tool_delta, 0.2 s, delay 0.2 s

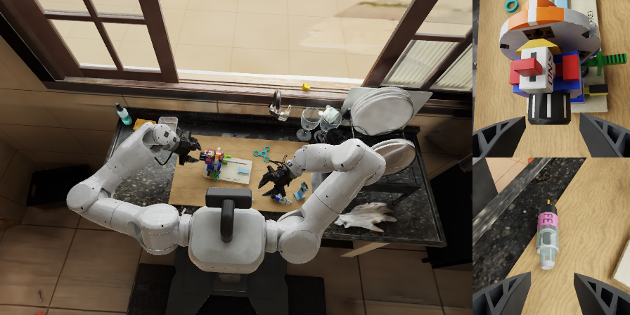R 132 1116 426, -66 70 -27, -38 -1 92, 35. L -159 1059 578, 51 85 14, -17 26 -95, 54. Camera 1209, 1 88 47, 100 -1 0

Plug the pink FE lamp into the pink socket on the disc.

R493496504500499501501 L501500496500500500501
